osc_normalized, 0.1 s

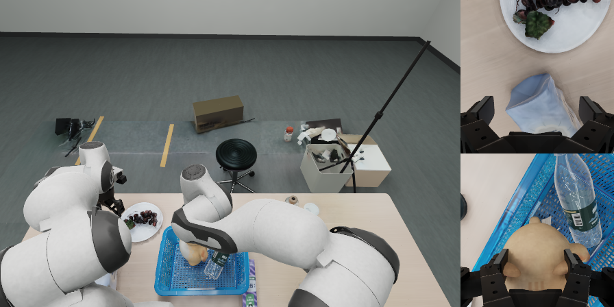R 353 126 231, 0 0 -100, -79 -61 0, 52. L 376 502 214, -24 6 -97, -26 -97 0, 85. Camera -74 1 1110, 68 4 -73, 8 -100 2

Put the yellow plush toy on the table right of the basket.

[0.002, 0.000, 0.126, 0.000, 0.000, 0.000, 0.29, 0.000, 0.000, 0.000, 0.000, 0.000, 0.000, -0.99]
